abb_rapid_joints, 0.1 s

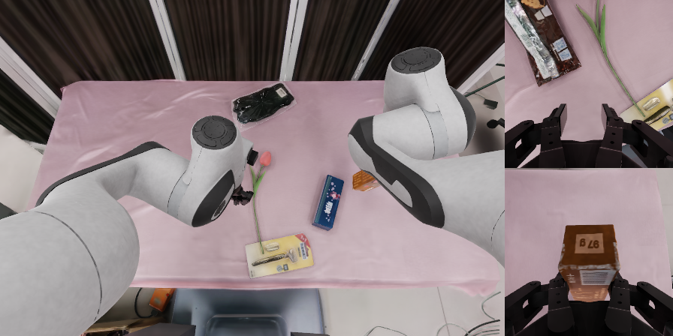R joints 13 5 -18 -125 -26 125 54, 525 -372 225, -7 -38 -92, -100 0 7, 41. L joints 3 -1 -28 -144 -1 143 -47, 423 57 154, 0 0 -100, -38 -93 0, 43. Camera 197 -8 866, 40 1 -92, 6 -100 2
T_ROB_R: MoveAbsJ [12.9,5.2,-18.4,-124.8,-25.7,125.2,54.3], vmax, fine, tool0;
T_ROB_R: g_MoveTo 40.5;
T_ROB_L: MoveAbsJ [3.4,-1.0,-27.8,-143.7,-0.5,143.1,-46.8], vmax, fine, tool0;
T_ROB_L: g_MoveTo 42.5;

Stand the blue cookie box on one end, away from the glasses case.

T_ROB_R: MoveAbsJ [13.6,10.1,-19.4,-121.7,-35.0,126.3,62.9], vmax, fine, tool0;
T_ROB_R: g_MoveTo 0.1;
T_ROB_L: MoveAbsJ [2.2,7.8,-28.2,-138.4,6.4,145.0,-63.3], vmax, fine, tool0;
T_ROB_L: g_MoveTo 42.6;
